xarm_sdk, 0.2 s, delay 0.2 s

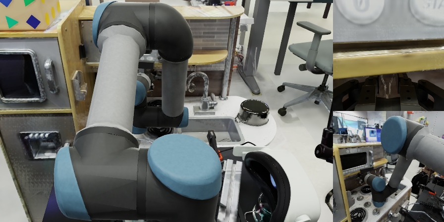R 799 76 173, 97 -16 -17, -16 -99 0, 21. Camera -354 47 726, 84 -4 -55, -3 -100 1
arm.set_servo_cartesian([798.7, 75.6, 173.1, 178.7, -79.9, -7.8])
arm.set_gripper_position(211)

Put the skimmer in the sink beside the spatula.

arm.set_servo_cartesian([715.7, 61.9, 161.1, 181.5, -62.1, -15.3])
arm.set_gripper_position(0)
